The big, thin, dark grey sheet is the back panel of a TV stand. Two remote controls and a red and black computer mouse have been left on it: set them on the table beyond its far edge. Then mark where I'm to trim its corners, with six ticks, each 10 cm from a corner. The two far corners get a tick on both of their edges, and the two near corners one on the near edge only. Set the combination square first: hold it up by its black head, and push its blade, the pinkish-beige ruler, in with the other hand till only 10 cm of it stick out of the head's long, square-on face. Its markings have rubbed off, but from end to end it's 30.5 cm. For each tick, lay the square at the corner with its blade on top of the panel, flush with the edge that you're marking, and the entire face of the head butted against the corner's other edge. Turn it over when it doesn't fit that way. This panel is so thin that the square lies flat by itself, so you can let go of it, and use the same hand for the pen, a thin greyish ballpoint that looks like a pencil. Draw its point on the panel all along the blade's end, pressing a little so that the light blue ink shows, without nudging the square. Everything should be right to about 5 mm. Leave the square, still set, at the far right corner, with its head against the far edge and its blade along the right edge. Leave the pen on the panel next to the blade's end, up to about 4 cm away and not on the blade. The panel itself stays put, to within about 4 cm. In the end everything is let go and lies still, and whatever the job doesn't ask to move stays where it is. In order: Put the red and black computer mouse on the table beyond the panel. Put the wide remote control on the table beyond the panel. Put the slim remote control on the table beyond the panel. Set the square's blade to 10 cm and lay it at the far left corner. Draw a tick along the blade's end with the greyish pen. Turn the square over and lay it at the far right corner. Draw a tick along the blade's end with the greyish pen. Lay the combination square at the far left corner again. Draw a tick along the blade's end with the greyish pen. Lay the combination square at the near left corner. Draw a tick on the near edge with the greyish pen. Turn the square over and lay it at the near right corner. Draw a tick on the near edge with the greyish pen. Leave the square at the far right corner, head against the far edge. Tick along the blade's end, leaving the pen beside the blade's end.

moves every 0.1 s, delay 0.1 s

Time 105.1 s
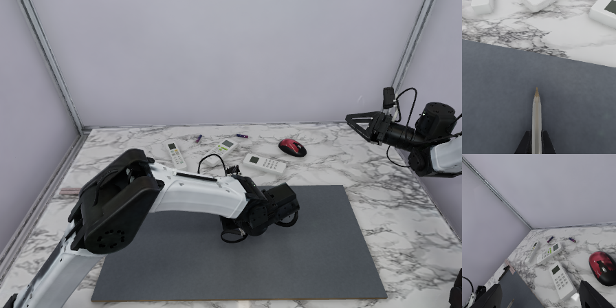C541 R578611414419499558542567561067 L501654373477564573596503528007

L506501516512497497493
L506500516511497497493
L505501516511497497493
L505501516511497497493
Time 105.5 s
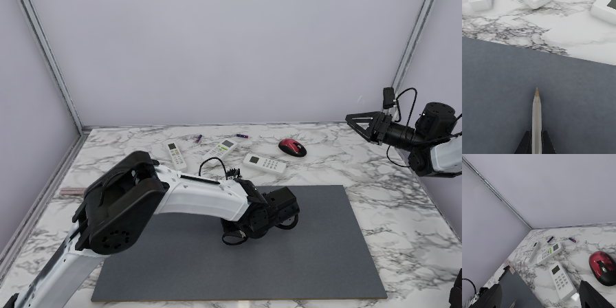C541 R578611414419499558542567561067 L501656374476564573596504528007

L506501516511498497493
L506500516511498497493
L505499516511498497493
L505498515511498498493
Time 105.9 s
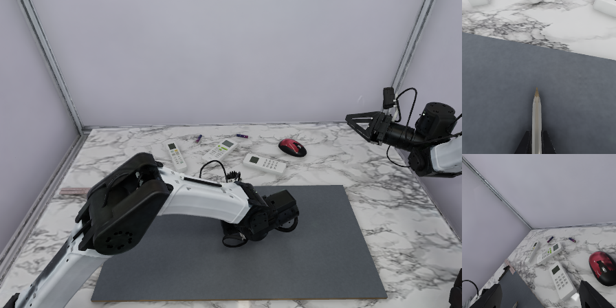C541 R578611414419499558542567561067 L501658374476563573596504529007

L505498515510498498493
L505498514510498498493
L505498514510498498493
L505498514509498498493
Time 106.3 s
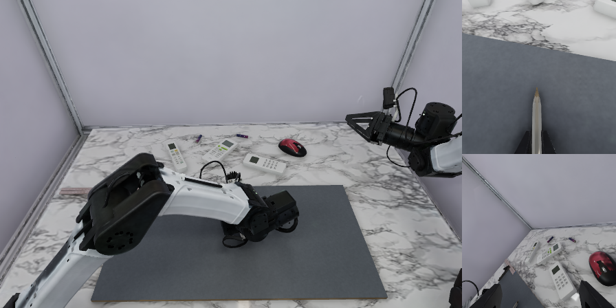C541 R578611414419499558542567561067 L501658374475563574596504529007

L505498514509498498493
L505497514509498497493
L506497512508498497493
L506497510506499496493
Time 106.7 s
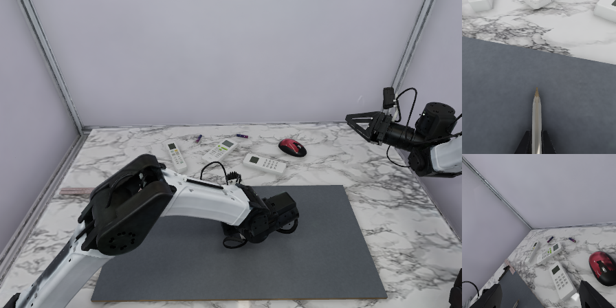C541 R578611414419499558542567561067 L501659375474559576595504530007

L506496508504499496493
L505496506502500496493
L503496504
L501496503
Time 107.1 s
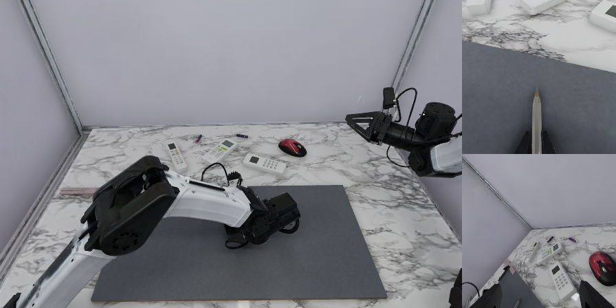C541 R578611414419499558542567561067 L502659377475557578595501530007

L500497502
L499497501
L500497500
L500497499
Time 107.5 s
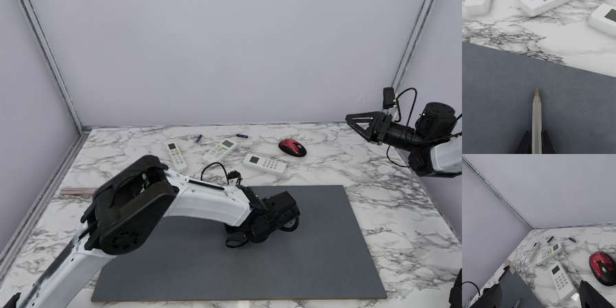C541 R578611414419499558543567561067 L502658377475557578595499530007

L501497499
L501497499
L500497499
L500497499
L500498499
L500497499
L500497499500500501517
L500497499501500500517
L497486500499500500515
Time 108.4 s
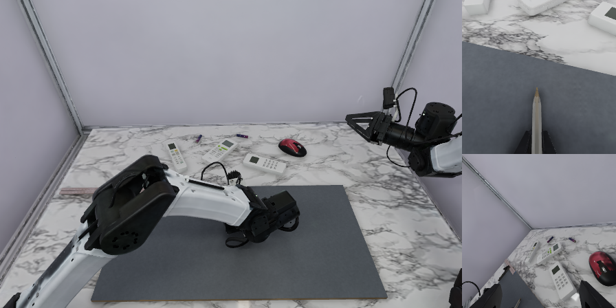C541 R578611414419499558543567561067 L502658377475557578595500530022

L494476501498500500500
L478462500491502499535
L465451501486504497535
L453461500483505497522
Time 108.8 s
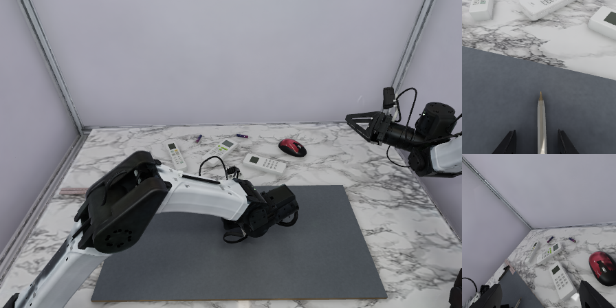C541 R578611414419499558543567561067 L498650378477562575596500529057

L449479499482506498500
L451503495481508500500
L467517492483508501500
L471517493484508499500
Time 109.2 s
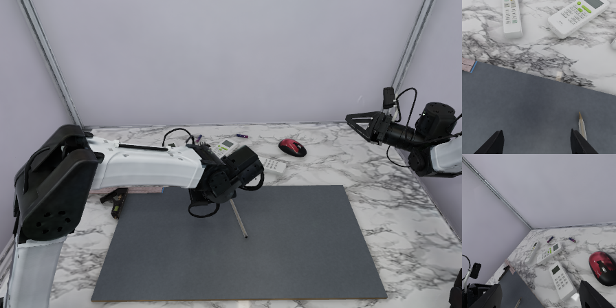C541 R578611414419499558543567561067 L481642378479574564596504527057

L472510496486508497500
L463507496485508496500
L469504498488506496500
L470505498488507495500
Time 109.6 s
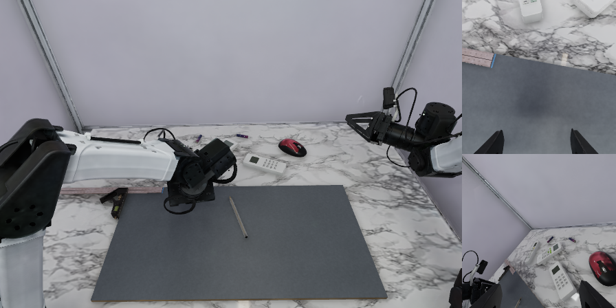C541 R578611414419499558543567561067 L471643377483581555597505522057

L471508496486508496500
L463511494483508497500
L469508495486507497500
L468509492485508497500
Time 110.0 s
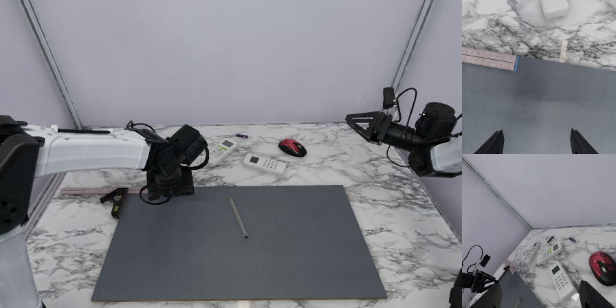C541 R578611414419499558543567561067 L458642379488588545598504519057

L467510488484509497500
L460511489482509497500
L466510490485507498500
L467510489484508498500
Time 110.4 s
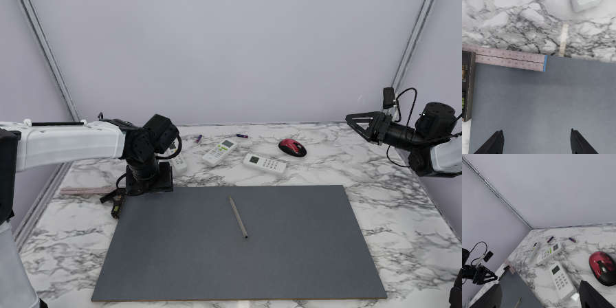C541 R578611414419499558543567561067 L447642379492593535599503515057

L467510487483509498500
L461508488482509497500
L468506491485508497500
L474506493486508496500
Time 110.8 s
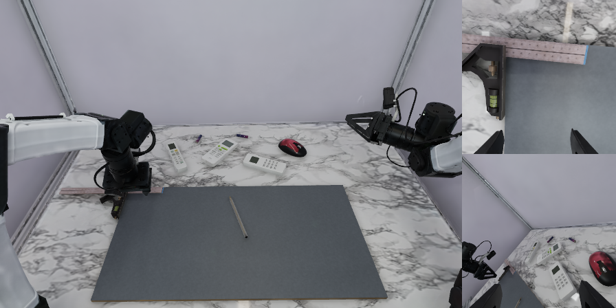C541 R578611414419499558543567561067 L434644377493597522599504511057

L480509494487509496500
L480512494487508496500
L480516494487506497500
L485516493488506497500
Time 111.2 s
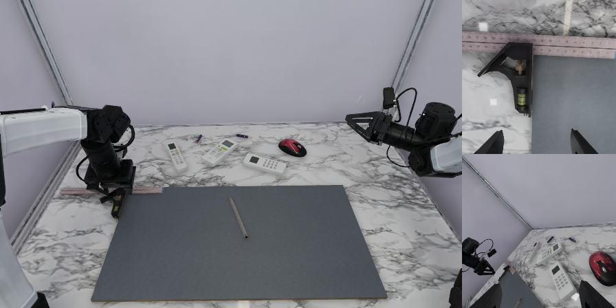C541 R578611414419499558543567561067 L425643377496599514600503506057

L491514495490505497500
L495514496492504497500
L498516497493503497500
L499518496494502497500
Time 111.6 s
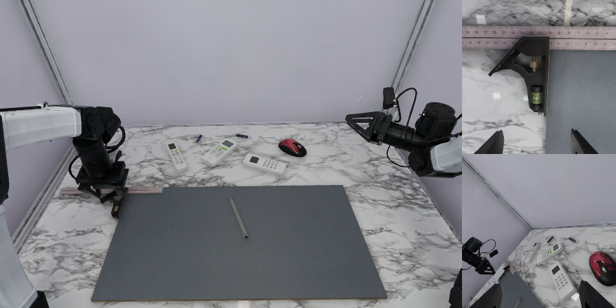C541 R578611414419499558543567561067 L421645376497600507600503502057

L499518497494502497500
L499519497494501497500
L500519497494501498500
L501517497495501498500
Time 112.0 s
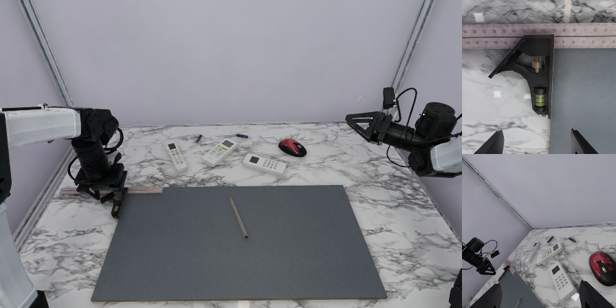C541 R578611414419499558543567561067 L419647376498600504600502501057

L502514497496501498500
L502511498497500498500
L503512498497500498500
L503511498497500498500
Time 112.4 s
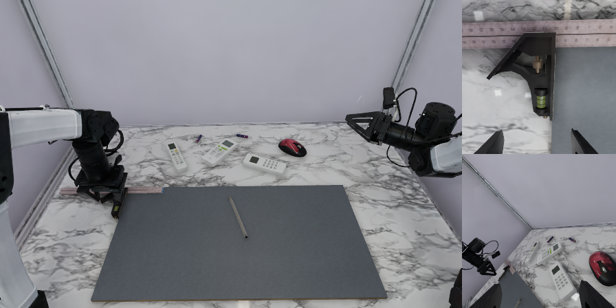C541 R578611414419499558543567561067 L419648376498600503600502500057

L503511498497500498500
L502511498497500498500
L502508499
L501505499
L501502499
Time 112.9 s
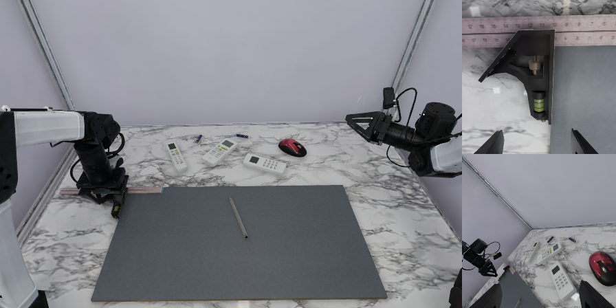C541 R578611414419499558543567561067 L420650376499600501600501500057

hold
hold
hold
hold
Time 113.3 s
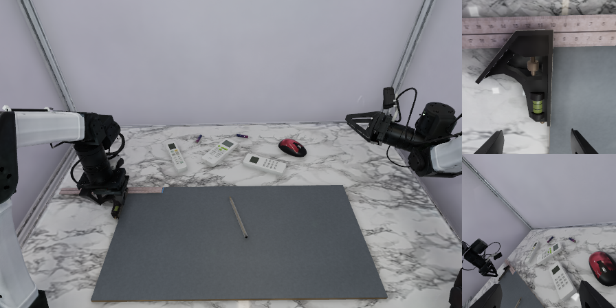C541 R578611414419499558543567561067 L420651375500600501600500500057

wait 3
L500502500
L500506500
L500511500
L501514501
L501514502
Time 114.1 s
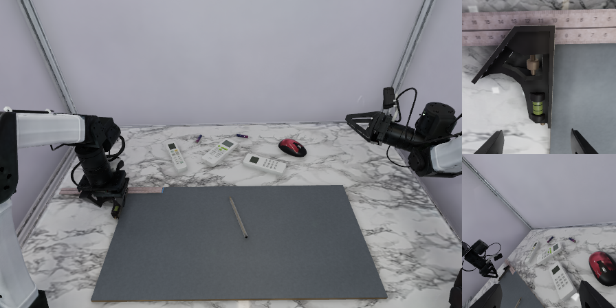C541 R578611414419499558543567561067 L420652375500600500600500500057

L501514503
L501512503
L501512502
L501510502
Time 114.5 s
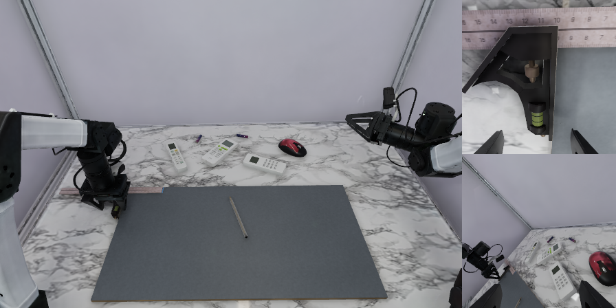C541 R578611414419499558543567561067 L420656375500600501600500500057

L501510501
L501509502
L501507501
L501505501
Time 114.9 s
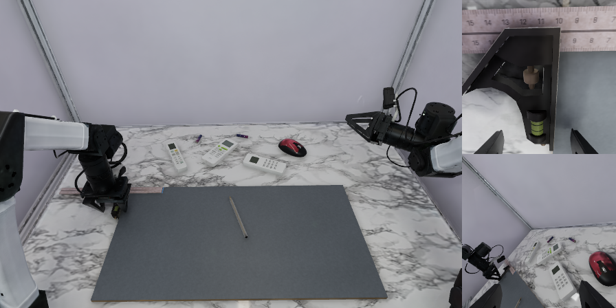C541 R578611414419499558543567561067 L420658375500600501600500500057

L501504501
L501503500
L501503500
L501503500
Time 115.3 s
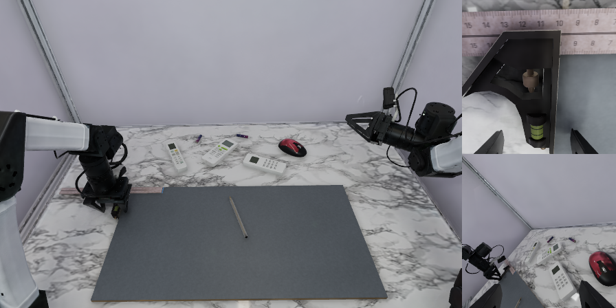C541 R578611414419499558543567561067 L420658375500600501600500500057

L501502500
hold
hold
hold
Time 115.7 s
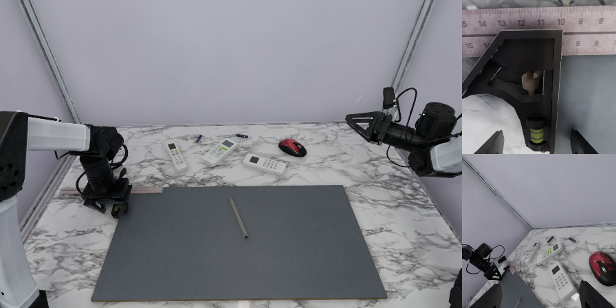C541 R578611414419499558543567561067 L420659375500600501600500500057

hold
L500499500500500500460
L500499500500500500460
L498496500500499500460
L496492500500500500474
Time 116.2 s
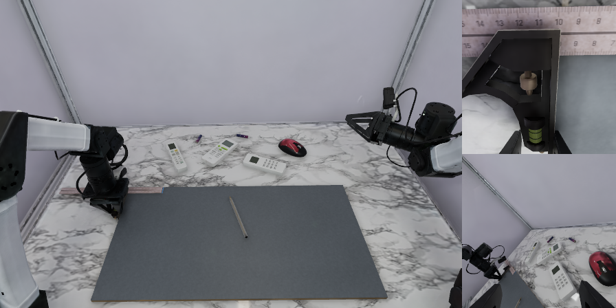C541 R578611414419499558543567561067 L420659375500600500600500500026

L495479500500500500474
L494467500501500500474
L504456501502501497490
L514446502505502495490
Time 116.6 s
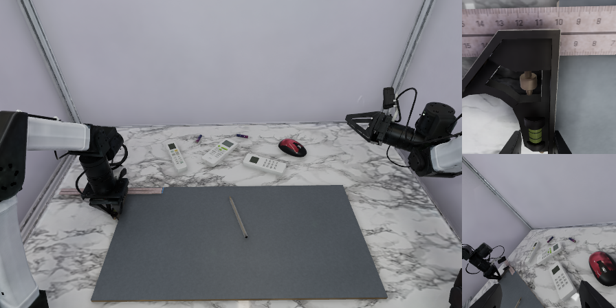C541 R578611414419499558543567561067 L420658373501600496600499500026

L521442508509502494490
L529436513514504490490
L538431516518506486490
L536439515517506486490
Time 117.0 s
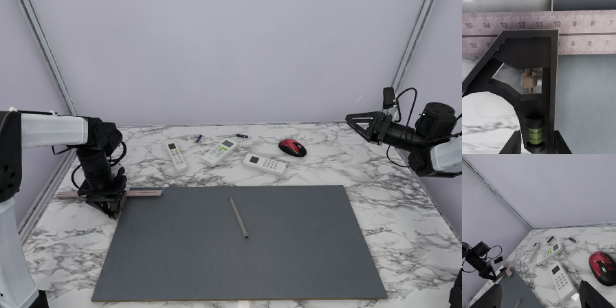C541 R578611414419499558543567561067 L423651371504600494600496499026

L535441514517506485490
L533441514517506484490
L536437514518507482490
L536435515520507481490
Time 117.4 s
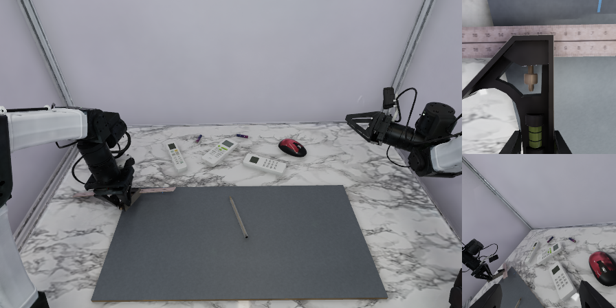C541 R578611414419499558543567561067 L431644370515599497599485495026

L545434516523510477490
L551435515524511473490
L542444516522510477490
L533452517520508481490
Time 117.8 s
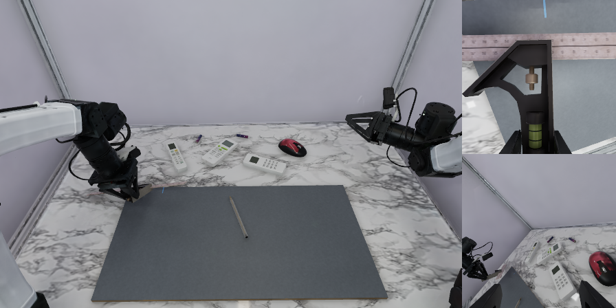C541 R578611414419499558543567561067 L440636369529596504595471488026

L537455516521508479490
L545454515523510475490
L557450514526512469490
L552448515525511471490
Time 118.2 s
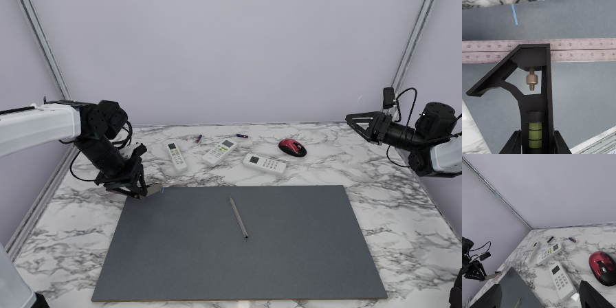C541 R578611414419499558543567561067 L444635369536593506593466484026

L559445516525512466490
L550447518522510471490
L555447517524512467490
L550447516522511470490
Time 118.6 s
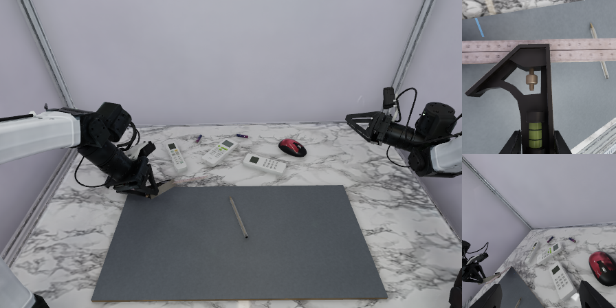C541 R578611414419499558543567561067 L452634369546588512587457478026

L560445513525515465490
L560444514523516466490
L558444513523517467490
L556443513521518469490
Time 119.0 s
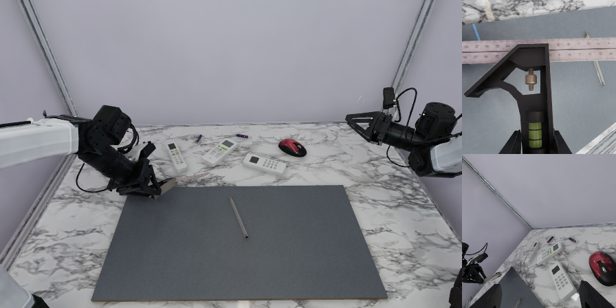C541 R578611414419499558543567561067 L453634369548586517587455480026

L555443511521519469490
L553442510521519470490
L553442510520519470490
L551443510520519470490
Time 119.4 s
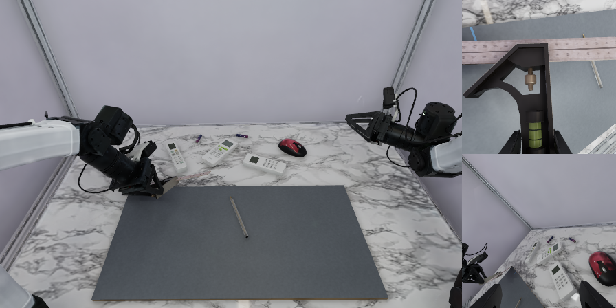C541 R578611414419499558543567561067 L455634370550585518586454479027

L559445509522520465490
L560451507521518463490
R487500496500496500500 L552455507522514465490
R474500492500493500500 L545457509521510467490
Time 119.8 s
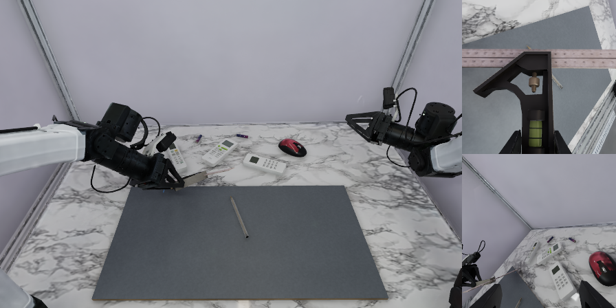C541 R578611414419499558543567561067 L472627368574565515564438454026

R462500488500490500500 L536454512520507469490
R452500484500487500500 L532448514520506470490
R451500483500486500500 L529444514520506471490
R465500487500490500500 L522447515518504476490
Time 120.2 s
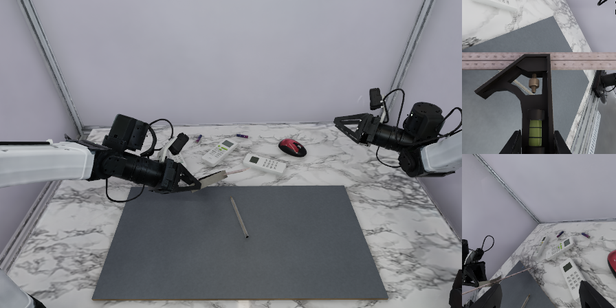C541 R565611409413499549535567566067 L481624366586549515549433445026

R466500486500490500500 L522449513518504476490
R465500485500489500500 L522452512517505476490
R458500481500487500500 L524454510517505476490
R463500484500489500500 L520457511516505478490
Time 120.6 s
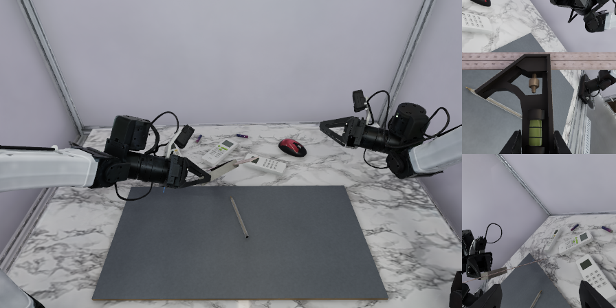C541 R557611406409499541530567568067 L487619366592537515538432438026

R464500483500489500500 L521460512516505478490
R465500482500489500500 L522464513515504478490
R460500479500487500500 L524465514516504477490
R466500482500489500500 L519467513515503479490
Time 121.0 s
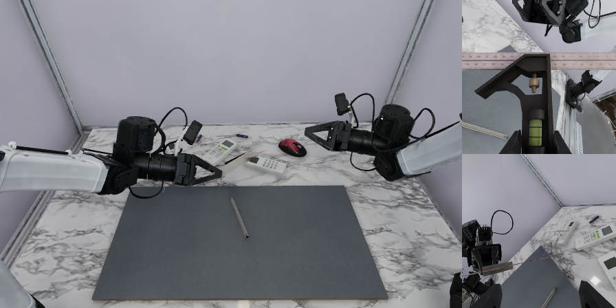C541 R545611400405499532523567571067 L494615365597524510524431431026

R467500480500489500500 L519472514513503479490
R467501478500489499500 L519476516513502479490
R462500473500487499500 L522482519512502479490
R467500477500488500500 L518481519511500482490
